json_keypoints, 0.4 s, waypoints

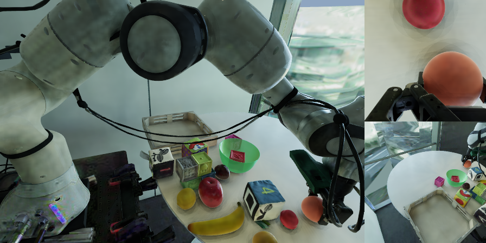R 694 -281 26, 0 0 -100, 48 88 0, 67. Camera 189 -449 493, 33 82 -47, 93 -36 4
{"arm": {"points": [693.7, -281.6, 146.1, 673.3, -319.8, 26.0, 714.7, -243.1, 26.2]}}

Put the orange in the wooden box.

{"arm": {"points": [665.8, -244.2, 233.6, 654.5, -264.3, 113.6, 676.5, -223.1, 113.7]}}
